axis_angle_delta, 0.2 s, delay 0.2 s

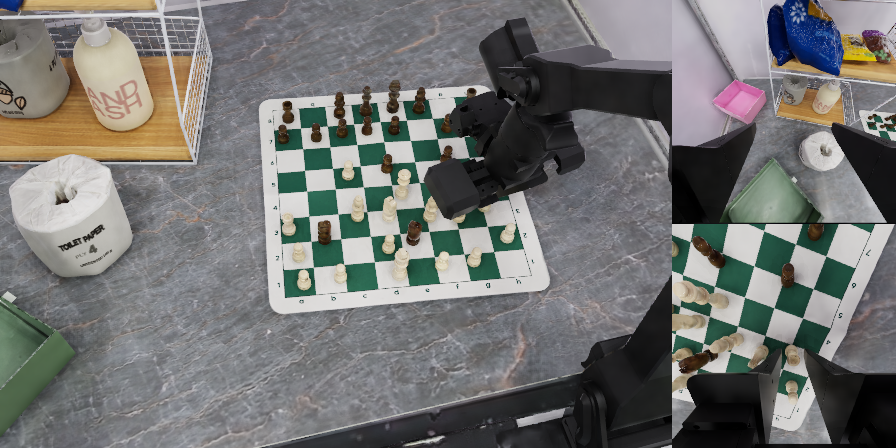R 312 -289 29, 18 4 -98, 22 -97 0, 26. L 354 305 293, 77 0 -64, 0 -100 0, 86. Camera -125 3 712, 53 -12 -84, -21 -98 1

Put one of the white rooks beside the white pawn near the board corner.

right position: -0.1 0.0 0.4; rotation: 0.02 0.46 0.89 0.3; gripper: 0.0
